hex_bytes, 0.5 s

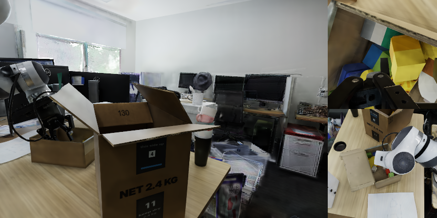R -390 294 660, 51 85 -15, -85 47 -23, 49. Camera 382, 1 20 98, 100 -5 0

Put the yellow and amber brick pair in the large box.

805805805800800800714
